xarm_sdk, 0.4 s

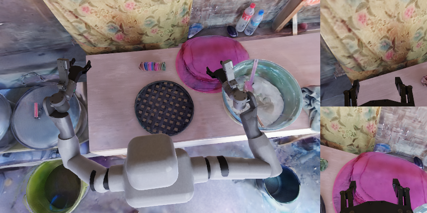R 507 -356 231, 92 18 -35, 25 -95 17, 72. L 570 332 300, 94 -24 -25, -25 -97 -3, 72. Camera 33 -23 1135, 29 -2 -96, -10 -99 -1
right.set_servo_cartesian([506.6, -355.6, 231.2, 154.1, -67.2, 39.0])
right.set_gripper_position(850)
left.set_servo_cartesian([570.1, 331.7, 300.3, -174.3, -75.3, -20.3])
left.set_gripper_position(850)

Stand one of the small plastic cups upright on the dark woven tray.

right.set_servo_cartesian([537.0, -305.5, 206.1, 150.9, -55.2, 48.8])
